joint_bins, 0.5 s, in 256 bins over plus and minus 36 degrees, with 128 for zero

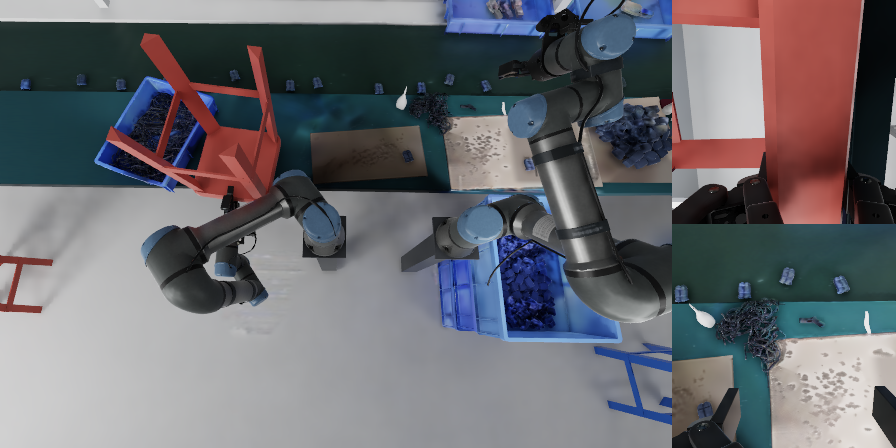R joints -71 -54 -113 -77 82 16, 375 -296 413, 46 1 -89, 1 -100 -1, 87. L joints 37 -160 -119 -265 322 92, 167 596 38, 100 -1 4, 4 -1 -100, 42. Camera -251 199 1157, 25 0 -97, 1 -100 0

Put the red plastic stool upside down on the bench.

128 128 128 128 128 128 254 129 126 130 131 127 125 3
